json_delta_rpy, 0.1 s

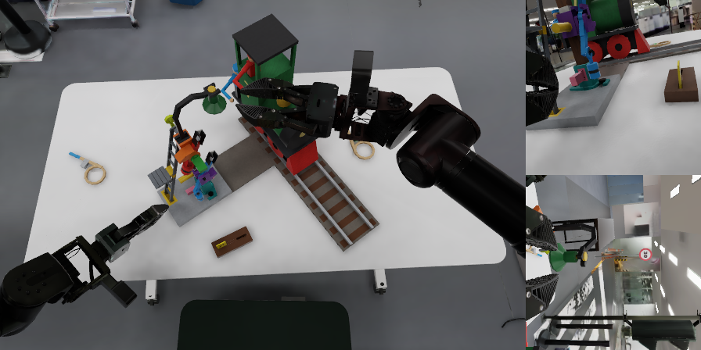R 525 30 342, 20 98 -5, 98 -21 -5, 29. L 409 241 62, 70 -62 -37, -12 40 -91, 0. Camera 161 -12 856, 39 1 -92, 0 -100 -1

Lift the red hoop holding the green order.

{"right": {"position": {"x": 3.7, "y": -10.3, "z": -1.1}, "rotation": {"roll": -1.8, "pitch": 1.7, "yaw": -2.6}, "grip": 0.32}}
